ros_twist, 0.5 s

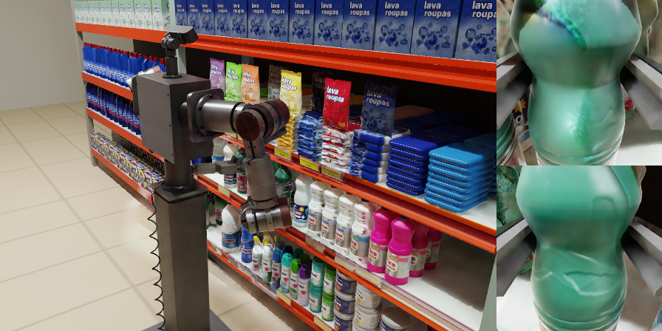R 401 -101 173, 88 46 -10, 46 -89 -1, 62. L 428 138 172, 98 -16 -9, -16 -99 0, 63. Camera -766 -1443 892, 55 76 -34, 81 -59 0

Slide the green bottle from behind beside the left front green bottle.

right_twist: {linear: {x: 0.000, y: 0.000, z: 0.000}, angular: {x: 0.00, y: 0.00, z: 0.00}}
right_gripper: {position: 0.022}
left_twist: {linear: {x: 0.002, y: 0.005, z: -0.007}, angular: {x: 0.00, y: 0.00, z: 0.00}}
left_gripper: {position: 0.075}
